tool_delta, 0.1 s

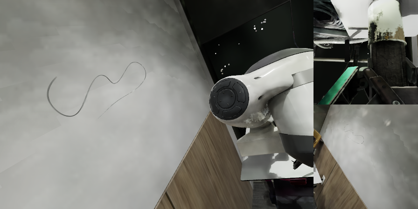R 248 277 515, 49 54 69, -83 5 55, 50. Camera 434, -9 18 98, 90 44 0

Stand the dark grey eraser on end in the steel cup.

R500501499500500500535
